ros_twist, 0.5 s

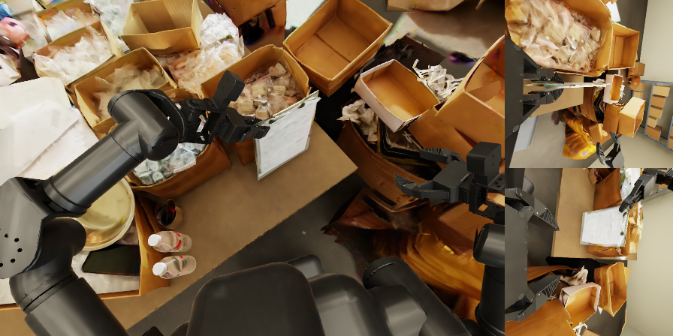R 264 -443 242, 75 31 -59, 38 -92 0, 94. L 475 -123 284, 6 -71 -70, -97 -21 13, 10. Camera 147 -63 861, 36 1 -93, -29 -95 -12

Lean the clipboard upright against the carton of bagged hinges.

right_twist: {linear: {x: 0.000, y: 0.000, z: 0.000}, angular: {x: 0.00, y: 0.00, z: 0.00}}
right_gripper: {position: 0.094}
left_twist: {linear: {x: -0.001, y: -0.001, z: 0.001}, angular: {x: 0.00, y: 0.00, z: 0.00}}
left_gripper: {position: 0.000}
